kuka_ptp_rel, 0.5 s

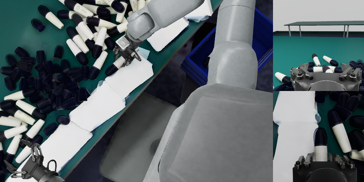R joints 21 13 -96 109 42 -25 -19, 356 -273 28, 19 30 -93, 93 -37 7, 45. L joints 75 -76 -31 -117 -9 28 4, 530 211 217, 95 -15 -27, -16 -99 -1, 89. Camera 154 -13 1210, 7 -15 -99, -91 -41 0

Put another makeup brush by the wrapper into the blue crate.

R: PTP_REL {A1 -0.04, A2 0.11, A3 -0.05, A4 -0.07, A5 0.08, A6 0.04, A7 0.07}
R: GRIP(0.0)
